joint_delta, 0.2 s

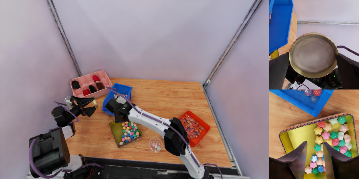R joints 60 132 120 -53 22 42, 297 131 102, 52 16 -84, 25 -97 -3, 32. L joints 29 81 24 56 62 -90, 332 301 213, 85 -53 -1, 2 2 100, 85. Camera -92 31 849, 66 3 -75, 7 -100 2

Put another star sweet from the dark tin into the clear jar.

R520525475487548630499 L500500500500500500487
